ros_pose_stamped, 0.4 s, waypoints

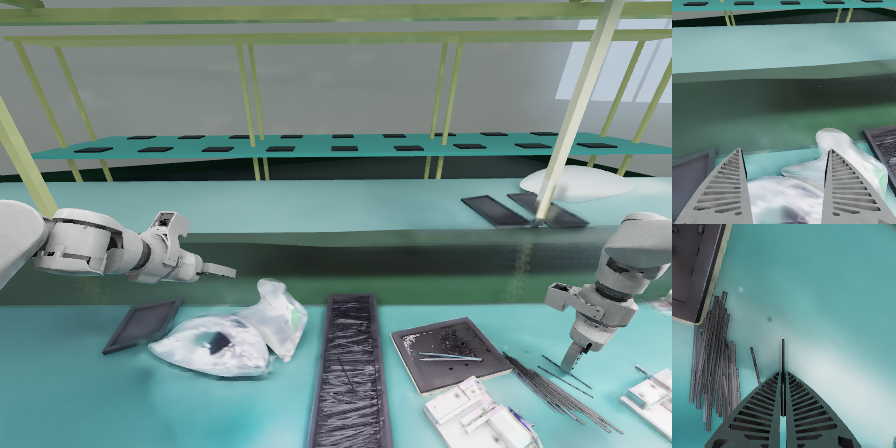R 468 -552 16, 0 0 -100, 51 -86 0, 3. L 605 339 224, 71 -10 -69, -14 -99 0, 109. Base. Camera 37 24 643, 89 -1 -45, -2 -100 -1
right_pose: {position: {x: 0.4683, y: -0.5517, z: 0.0156}, orientation: {x: -0.964, y: -0.267, z: -0.001, w: 0.001}}
right_gripper: {position: 0.0025}
left_pose: {position: {x: 0.6048, y: 0.3389, z: 0.2239}, orientation: {x: 0.918, y: -0.064, z: 0.390, w: 0.028}}
left_gripper: {position: 0.1085}
base: {forward: 0.0000, left: 0.0000, turn_left: 0.000}

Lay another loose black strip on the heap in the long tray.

right_pose: {position: {x: 0.4700, y: -0.5343, z: 0.0664}, orientation: {x: -0.963, y: -0.268, z: -0.003, w: 0.001}}
right_gripper: {position: 0.0021}
left_pose: {position: {x: 0.6048, y: 0.3389, z: 0.2238}, orientation: {x: 0.918, y: -0.064, z: 0.390, w: 0.028}}
